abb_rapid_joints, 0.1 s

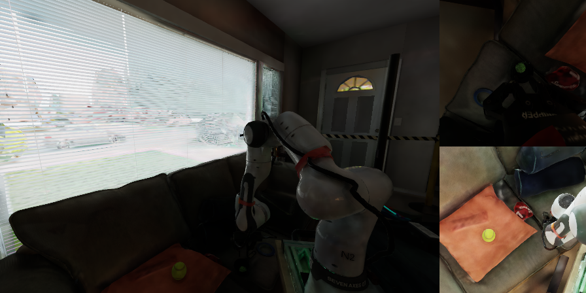R joints -61 54 0 -127 -22 181 44, 249 -386 108, -1 0 -100, 99 13 -1, 37. Camera 245 458 833, 15 -97 -17, -99 -15 -1
MoveAbsJ [-60.7,54.3,-0.4,-127.1,-22.5,180.9,43.5], vmax, fine, tool0;
g_MoveTo 37.4;

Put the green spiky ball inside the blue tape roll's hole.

MoveAbsJ [-61.7,57.7,-0.4,-124.2,-28.5,181.8,37.7], vmax, fine, tool0;
g_MoveTo 37.1;
